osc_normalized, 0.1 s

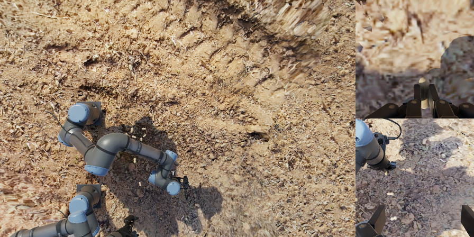R 379 -329 456, 47 3 -88, 1 -100 -2, 87. L 572 -162 27, 0 -1 -100, -1 -100 1, 12. Camera 562 250 1991, 2 0 -100, 100 0 2

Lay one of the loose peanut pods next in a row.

[0.000, 0.000, 0.000, 0.000, 0.000, 0.000, -0.99, 0.001, 0.000, -0.007, 0.000, 0.000, 0.000, 0.72]
